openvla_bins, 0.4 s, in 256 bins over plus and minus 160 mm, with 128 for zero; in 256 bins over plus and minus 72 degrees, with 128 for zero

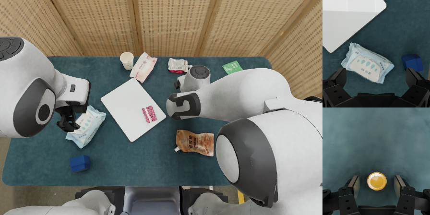R 125 -3 912, -3 37 93, 94 -32 15, 50. L -281 22 598, -3 38 93, 0 93 -38, 85. Camera 867, 2 -36 -93

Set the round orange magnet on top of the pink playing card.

128 128 128 128 128 128 139 128 128 128 128 128 128 255
